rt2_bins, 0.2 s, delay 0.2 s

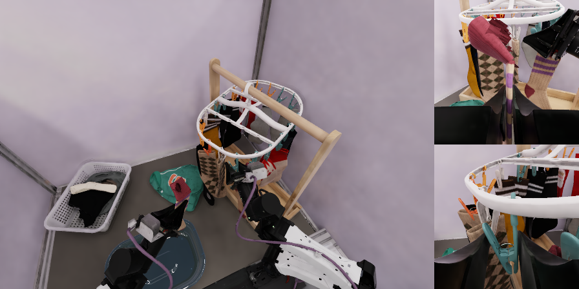R 295 -245 380, 95 -5 31, -3 -100 -8, 31. L 228 -43 362, 54 -76 37, -82 -57 2, 4. Camera -59 -41 916, 63 -26 -73, -38 -92 0

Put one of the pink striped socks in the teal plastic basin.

0 120 118 129 129 127 136 167 121 151 131 136 134 135 255
